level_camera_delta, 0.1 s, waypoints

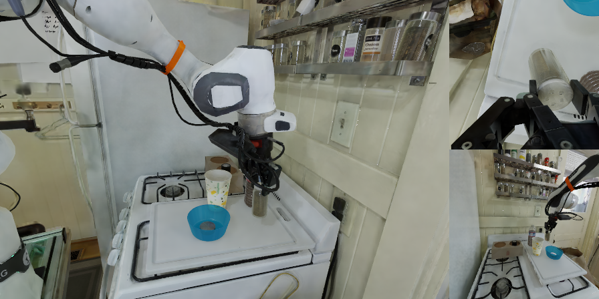R 108 293 543, 16 98 11, -52 -1 86, 40. Camera 504, 1 33 94, 100 -4 0

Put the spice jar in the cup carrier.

R462426557498497501460
